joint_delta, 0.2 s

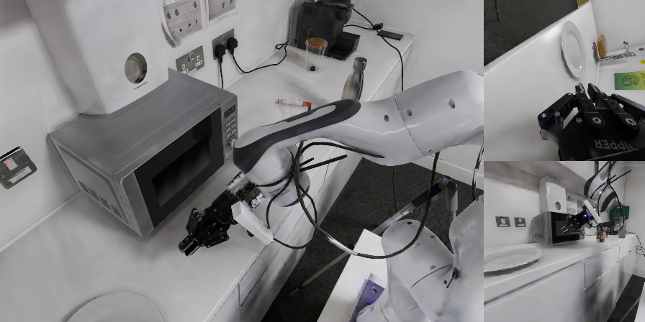R joints 54 -20 -44 -148 79 140 -19, 473 219 116, 29 83 -47, 41 33 85, 16. Camera 149 442 769, 42 -57 -70, -81 -58 -1

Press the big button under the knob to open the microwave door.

R410428533478378528714494
